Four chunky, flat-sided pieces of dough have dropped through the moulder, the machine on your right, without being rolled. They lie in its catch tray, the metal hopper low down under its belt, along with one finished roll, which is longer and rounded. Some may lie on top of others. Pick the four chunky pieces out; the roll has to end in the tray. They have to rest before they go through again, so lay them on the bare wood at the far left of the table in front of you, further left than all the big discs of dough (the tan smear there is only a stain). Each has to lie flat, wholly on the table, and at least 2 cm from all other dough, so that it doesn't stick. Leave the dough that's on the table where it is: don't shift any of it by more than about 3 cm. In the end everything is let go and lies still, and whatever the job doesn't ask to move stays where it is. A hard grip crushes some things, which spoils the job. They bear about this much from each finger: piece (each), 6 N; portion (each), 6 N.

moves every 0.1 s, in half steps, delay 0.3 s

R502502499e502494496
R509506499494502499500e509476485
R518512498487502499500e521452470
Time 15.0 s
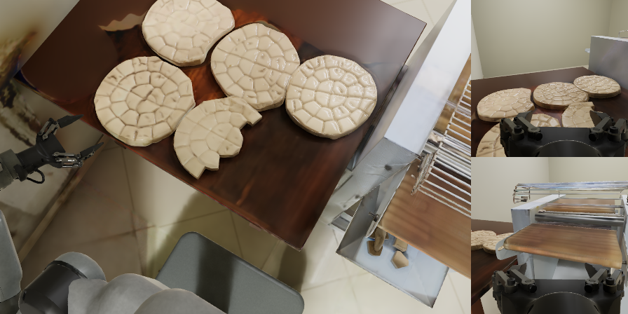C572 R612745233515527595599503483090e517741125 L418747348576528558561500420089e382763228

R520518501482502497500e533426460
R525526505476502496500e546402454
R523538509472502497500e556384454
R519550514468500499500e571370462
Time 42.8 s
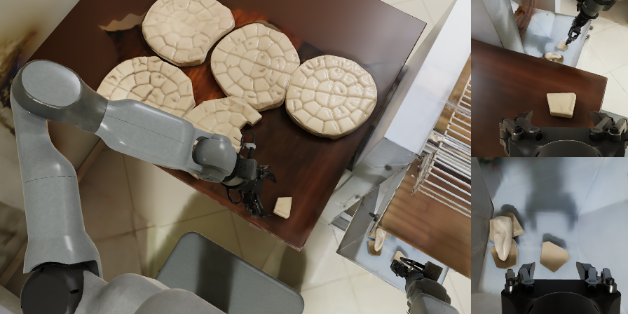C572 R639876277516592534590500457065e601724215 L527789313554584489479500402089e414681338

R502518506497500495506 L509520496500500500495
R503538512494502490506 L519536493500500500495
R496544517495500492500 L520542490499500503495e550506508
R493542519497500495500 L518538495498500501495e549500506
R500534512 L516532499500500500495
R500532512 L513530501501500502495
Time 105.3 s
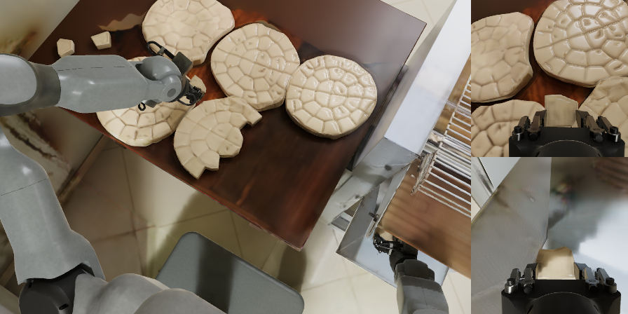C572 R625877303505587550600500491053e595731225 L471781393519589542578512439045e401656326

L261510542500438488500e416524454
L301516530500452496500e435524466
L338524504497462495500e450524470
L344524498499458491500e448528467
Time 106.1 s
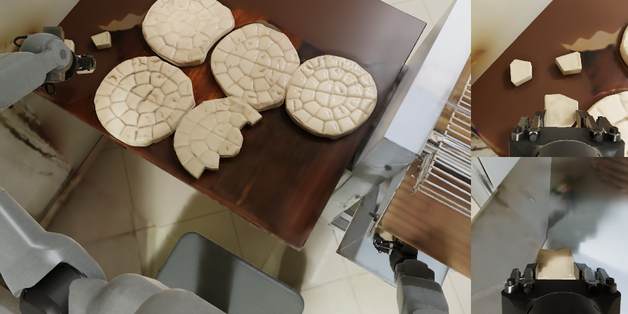C572 R625877303505587550600500491053e595731225 L389786411495589546600501509045e373663312

L496500500
L496500500
L496500500
L496500500
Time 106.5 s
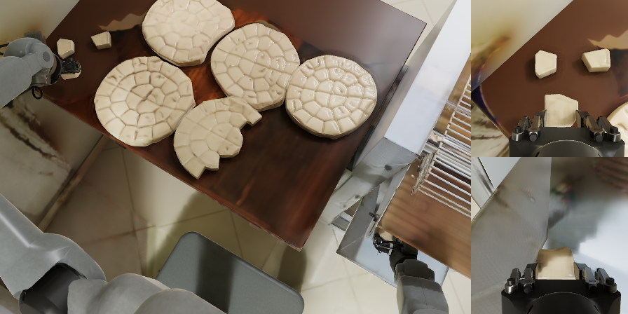C572 R625877303505587550600500491053e596730224 L381788410494589545599499516045e369665310

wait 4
R494472483
R490446466
R477424446498506501500
R465416434498514501500
R441418431498516504500
R436422430498516504500
R432422432498514504500
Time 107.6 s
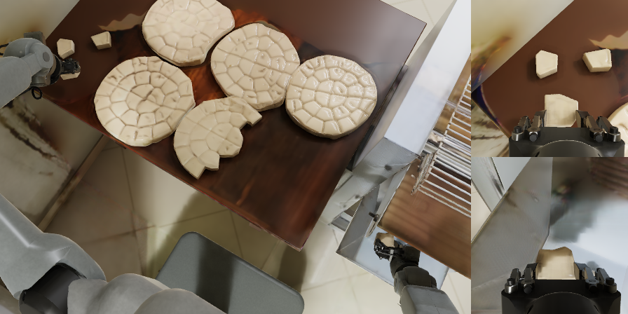C572 R621867295507587549599498488053e602719216 L381788410493589545599499516045e369665310

R432422434497514502500
R430418447497516502500
R427412457498516504500
R427406471498516504500e493472419
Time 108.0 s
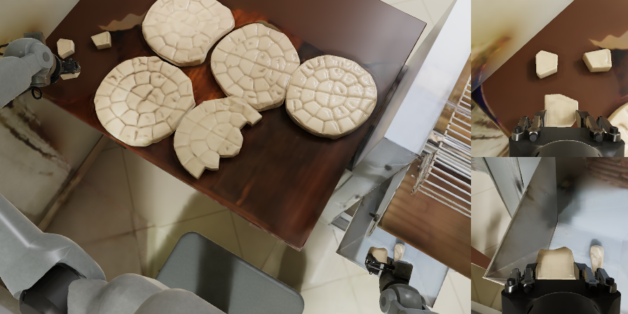C572 R609852282512588546597499477053e607706200 L381788410493589545599499516045e369665310

R428404480496516505500
R426398500499514506500
R428396510498514504500
R429398522498512504500
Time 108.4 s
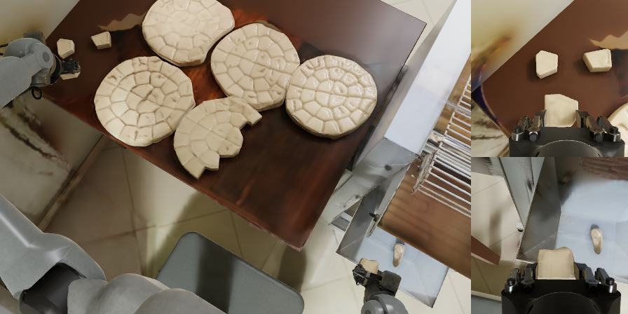C572 R596835272516590540594498467053e607699185 L381788410493589545599499516045e369665310

R427398530499510503500
R423406540499510503500
R414412548498510504500
R422432552501500502500
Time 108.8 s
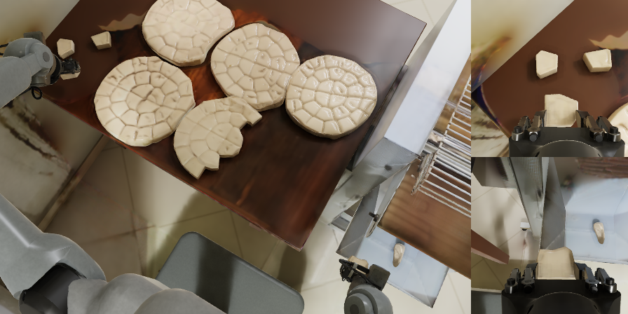C572 R583816273519592535590499456053e607696181 L381788410493589545599499516045e369665310

R430448554504488500500
R438460544504486500500
R457472533503490501500
R456480535504486500500
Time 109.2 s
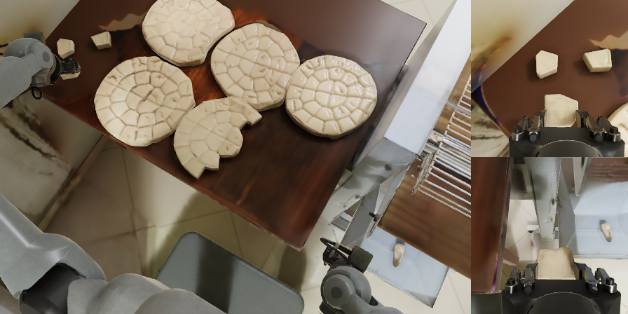C572 R569801280519592533587499451053e608694192 L381788410493589545599499516045e369665310

R452482543506480498500
R440478551506476498500
R456484535503484498500
R456490538504484500500e495510544
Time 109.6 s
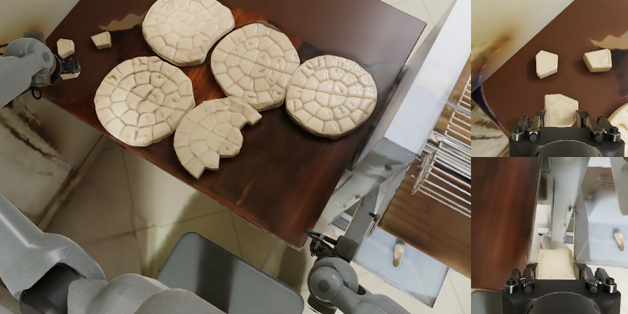C572 R561796287517591537591500458053e608692201 L381788410493589545599499516045e369665310

R451492546504482500500e493512552
R441494552504480500500
R457496537503486498500
R459496536503486498500
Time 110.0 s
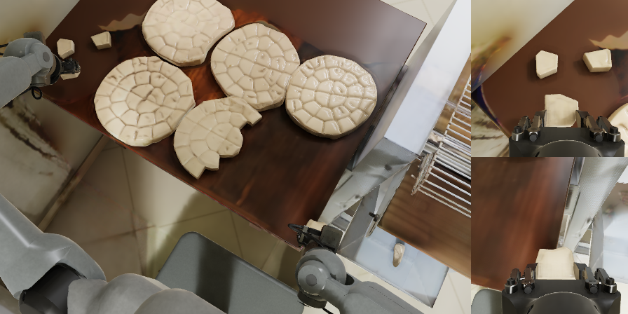C572 R552793295513590542595500469053e608692210 L381788410493589545599499516045e369665310

R459496536504484500500
R458496539504484500500
R465498530502488499500
R468498525502490499500
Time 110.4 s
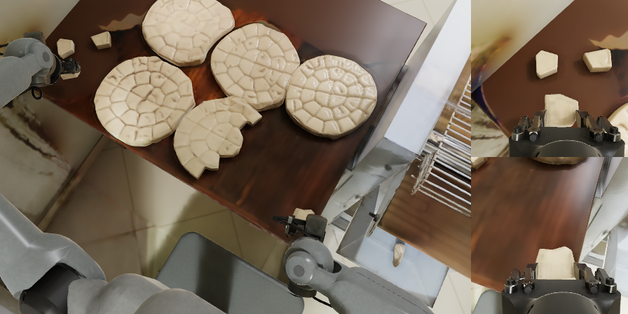C572 R544792303510588546598500479053e606693220 L381788410493589545599499516045e369665310

R478498517501494502500
R483500514501494502500
R484500512
R483500511502494499500
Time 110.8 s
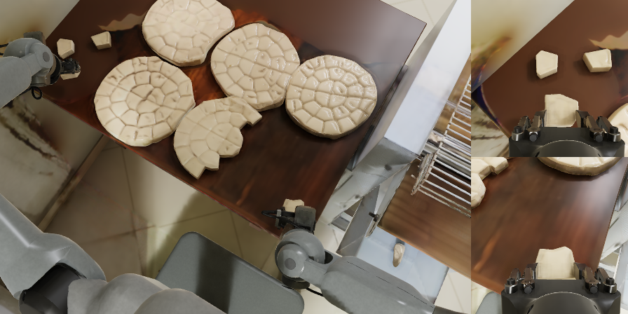C572 R538791308507587548599499486053e604693226 L381788410493589545599499516045e369665310

R485500510
R487500509
R488500510500496500500
R488500510
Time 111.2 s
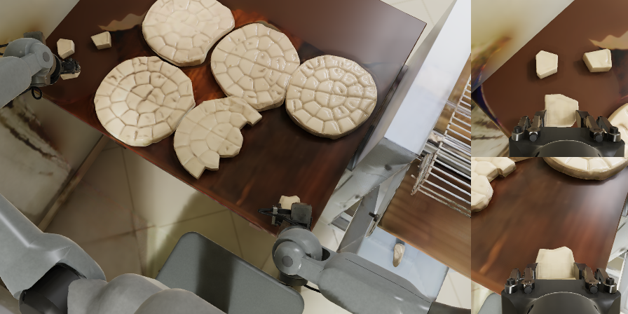C572 R536791310506587549599499489053e603693228 L381788410493589545599499516045e369665310

R490500506
R491500504
R494500502
hold
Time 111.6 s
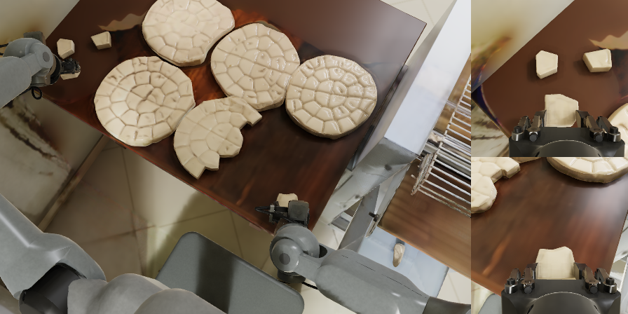C572 R535791312506587549600499490053e603693230 L381788410493589545599499516045e369665310

hold
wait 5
R500516500500498500500 L500518500
R500532500 L500538500
R499538498 L502550496
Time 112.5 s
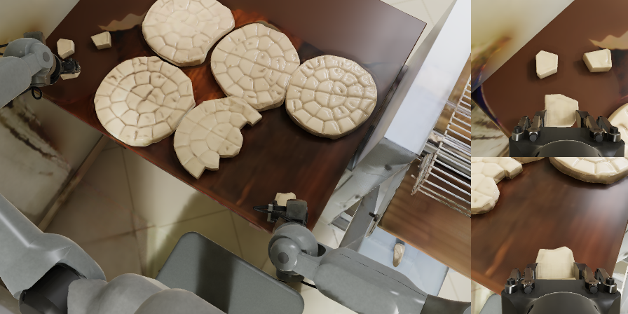C572 R534791312505587549600499491053e602694231 L381788410493589545599499516045e369666310

R498536497 L501550494
R496528498 L502538499
R498524497 L501528497
R497520499 L500522500
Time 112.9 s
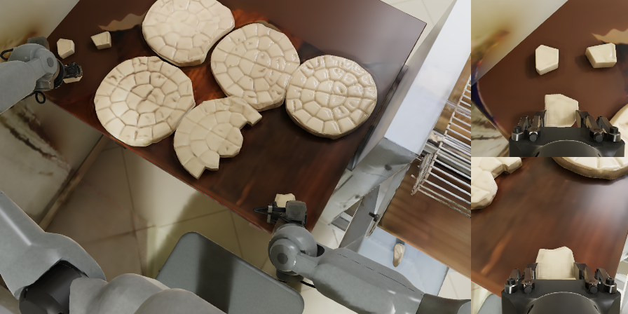C572 R534796313505587550600499492053e602696232 L381795410493589545599500516045e370669312

R500520500 L502522499
R500512500500498500530 L502516499500498500523
R499504498500498500530 L502506499500498500523
R500500500500500500522 L503502501502500499517
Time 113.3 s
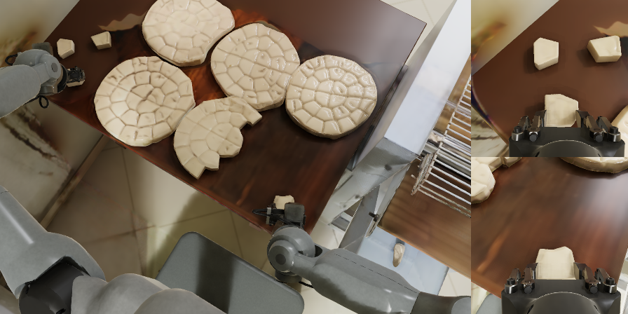C572 R534800312505587549600499492053e602698233 L381800410493589545599500516045e371672314

R500502500500500500506
L502502496
L504504495
L502504496
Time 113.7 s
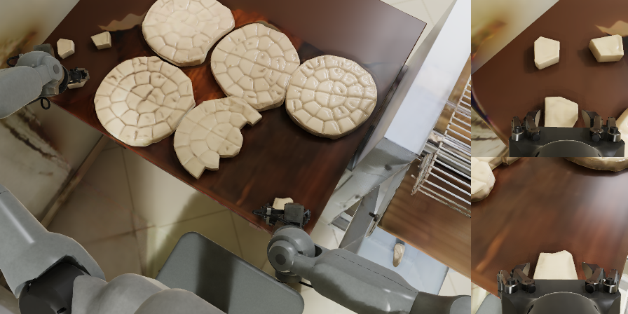C572 R533801312505587549600499492081e601699233 L380801410492589546599500516066e371673315

R500476500 L501476497
R500454500 L502448499
R499438503 L502434503
R502440503 L501438502e502458484
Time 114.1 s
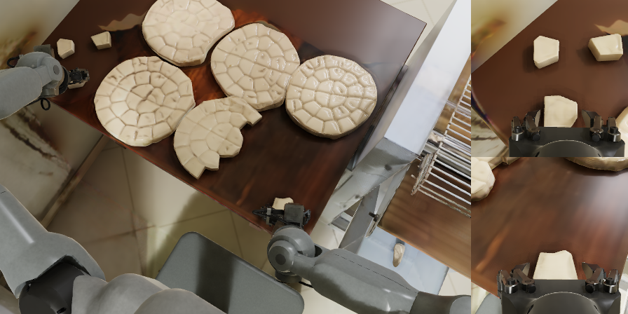C572 R533801312505587549600499492081e601698233 L381801410493589545599500516066e371672314

R502462503 L500464500e506470494
R505484504 L500488500
L500502496
hold
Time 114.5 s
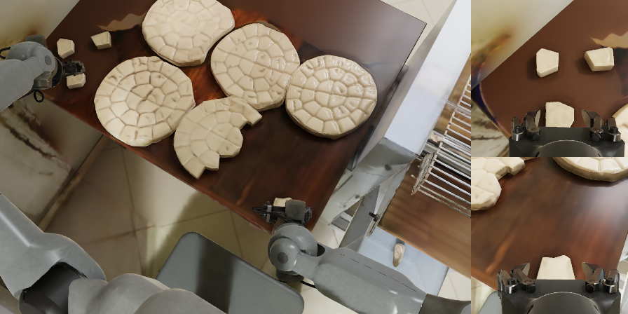C572 R533791312504587549600499492081e602694231 L381789410493589546599499516066e369666310

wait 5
R520500480497504499500
R542502459496508500500
R559504448494512502500
R561504447494514502500
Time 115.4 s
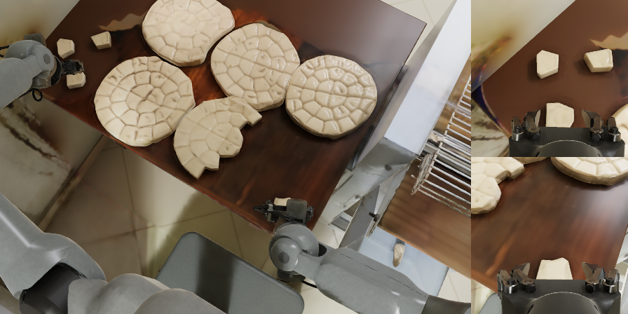C572 R534790312505587549600499492081e603693229 L381789410493589546599500516066e370665310

R559502448494514502500
R541502464496508500500
R544502465497510502500
R548502457497510502500
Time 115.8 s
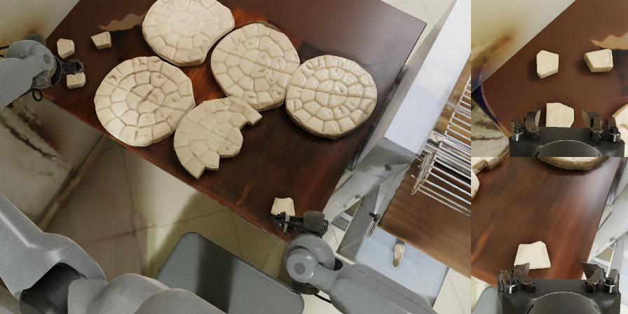C572 R544791302507589545599499485081e606692218 L381789410493589546599500516066e370665310

R559502448496512500500
R543500463496510500500
R541500467497510502500
R541502464497510502500
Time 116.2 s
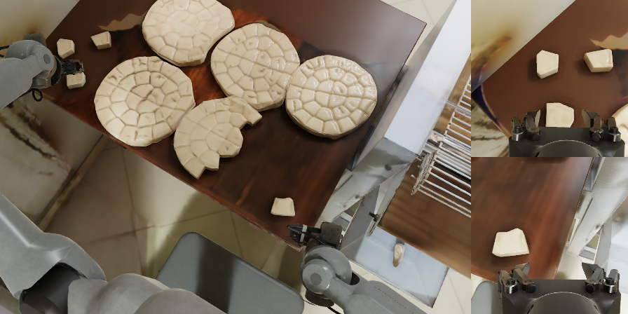C572 R551791295509590542598500480081e608691207 L381789410493589546599500516066e370665310

R543502463496510500500
R534502471497508499500
R528500477498506501500
R516500485
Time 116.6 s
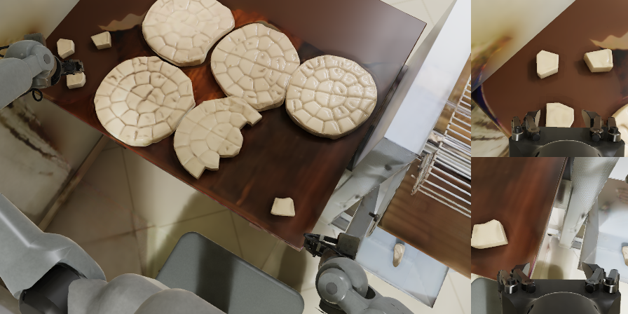C572 R561792287511592538596500473081e608691194 L381789410493589546599500516066e370665310

R515500490
R512502490500502500500
R513502487
R512500490497504499500
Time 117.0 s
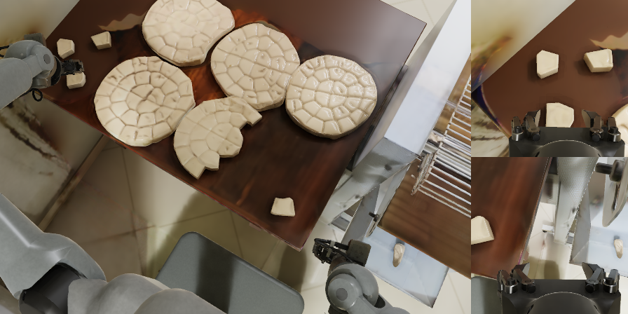C572 R565792283512592537595500470081e608691187 L381789410493589546599500516066e370665310

R511500491
R512500492
R512500492
R508500495
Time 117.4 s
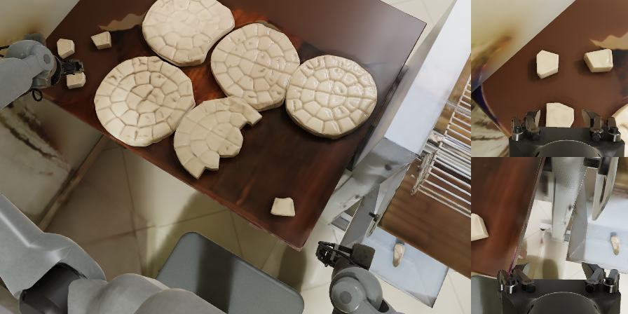C572 R567792281512593536595500468081e607691184 L381789410493589546599500516066e370665310

R505500497
hold
hold
hold
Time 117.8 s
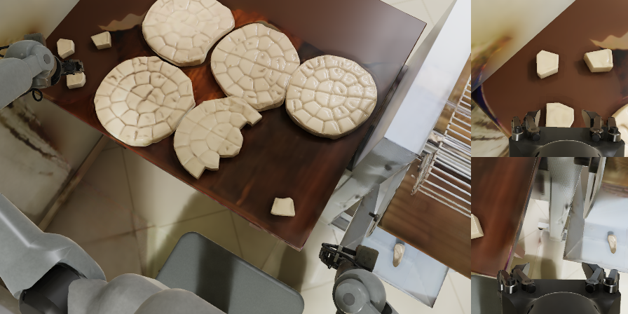C572 R569792279513593535595499468082e607692181 L381789410493589546599500516066e370665310

hold
L522494505501506502500e509494506
L585474517504526507500e531478518
L680454525510552512500e560458535
L779450509514578515500e592448548
L861472451510600512500e620448558
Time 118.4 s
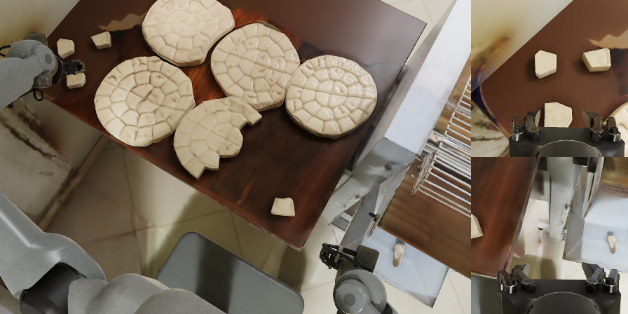C572 R569792279513593535595499468082e607692181 L384788410493588546599501512066e372663312

L738496445502564506500e579472537
L756518388500570504500e593482538
L825536303502600506500e631488549
L765526328496578500500e603490534
